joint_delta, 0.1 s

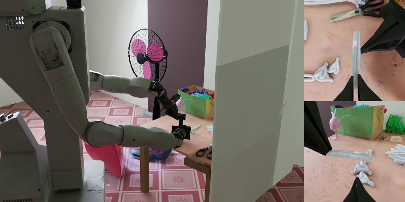R joints -18 -4 26 58 -8 12 45, 637 103 70, 40 91 -10, 91 -40 -2, 0. L joints 10 34 -24 -90 12 29 37, 611 168 102, 48 -60 -64, -78 -62 -1, 6. Torso joints -555. Base. Camera 229 -1640 879, 12 93 -34, 99 -13 0

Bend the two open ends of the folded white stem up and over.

R478514501487501499499500 L500500500500500500499494 B500500500
